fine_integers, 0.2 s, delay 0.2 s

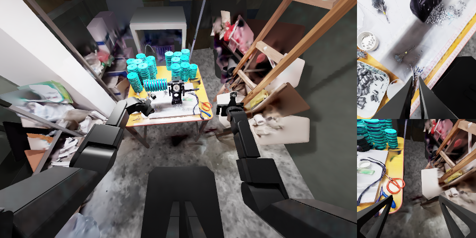R 610 -278 139, 84 -11 -53, -3 -99 15, 99. L 617 207 67, 32 -33 -89, -72 -69 0, 12. Base. Camera 219 25 648, 50 0 -87, 0 -100 0
60997,-27832,13909,26250,685,14374,9946,61725,20711,6692,26519,-11302,6560,1239,0,0,0

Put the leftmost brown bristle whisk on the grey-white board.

60997,-27839,13910,26251,687,14374,9941,63311,14983,6111,26136,-11809,6513,0,-15,-7,1
